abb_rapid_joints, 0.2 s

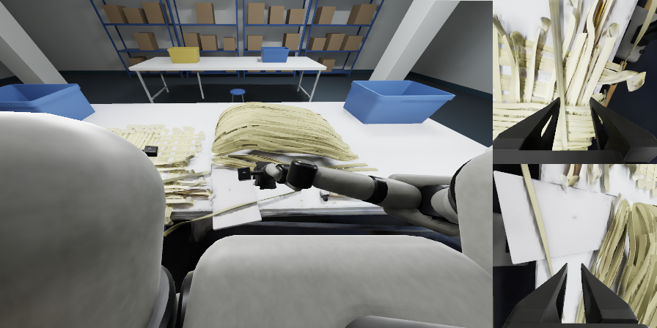R joints -34 45 -67 -138 -22 57 -41, 414 22 129, 33 39 -86, 91 11 39, 22. L joints -54 77 -61 -76 12 -2 -65, 442 484 146, 5 -17 -98, -96 -29 0, 49. Torso joints 639. Base. Camera 66 62 586, 70 0 -71, 0 -100 0
T_ROB_R: MoveAbsJ [-33.6,45.0,-66.5,-137.6,-22.0,57.2,-41.3], vmax, fine, tool0;
T_ROB_R: g_MoveTo 21.6;
T_ROB_L: MoveAbsJ [-54.3,77.3,-61.4,-75.6,12.3,-1.7,-64.8], vmax, fine, tool0;
T_ROB_L: g_MoveTo 49.1;
Set_torso [638.6];
Set_base [0.0,0.0,0.0];

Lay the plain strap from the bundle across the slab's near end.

T_ROB_R: MoveAbsJ [-33.7,45.0,-66.5,-137.6,-22.2,57.2,-41.3], vmax, fine, tool0;
T_ROB_R: g_MoveTo 22.1;
T_ROB_L: g_MoveTo 50.1;
Set_base [-0.1,0.0,0.0];
